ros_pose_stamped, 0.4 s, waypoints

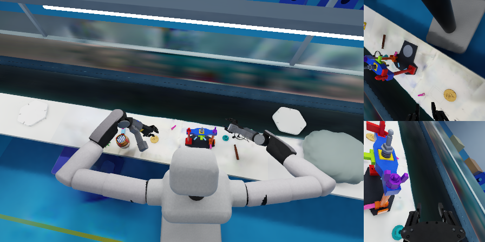R 464 -208 197, 64 61 -47, 76 -39 52, 39. L 364 233 244, 12 -48 -87, -37 79 -49, 27. Camera -113 34 1297, 47 3 -88, 2 -100 -2
right_pose: {position: {x: 0.4636, y: -0.2077, z: 0.1967}, orientation: {x: -0.656, y: -0.551, z: -0.515, w: 0.033}}
right_gripper: {position: 0.0394}
left_pose: {position: {x: 0.3638, y: 0.2328, z: 0.2439}, orientation: {x: -0.196, y: 0.946, z: -0.257, w: 0.009}}
left_gripper: {position: 0.0274}

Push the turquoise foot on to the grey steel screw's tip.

right_pose: {position: {x: 0.4318, y: -0.2363, z: 0.1059}, orientation: {x: -0.731, y: -0.383, z: -0.555, w: 0.102}}
right_gripper: {position: 0.0398}
left_pose: {position: {x: 0.3641, y: 0.2318, z: 0.2447}, orientation: {x: -0.197, y: 0.946, z: -0.257, w: 0.009}}
left_gripper: {position: 0.0279}
